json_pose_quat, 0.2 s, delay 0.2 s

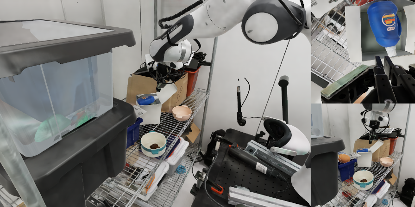R 730 -144 224, 27 -2 -96, 67 -71 20, 10. Camera 219 621 650, 50 -72 -49, -82 -57 0
{"arm": {"position": [0.730, -0.144, 0.224], "rotation": [0.059, 0.917, 0.375, 0.121], "gripper": 0.010}}

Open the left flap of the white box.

{"arm": {"position": [0.752, -0.146, 0.223], "rotation": [0.061, 0.912, 0.382, 0.138]}}
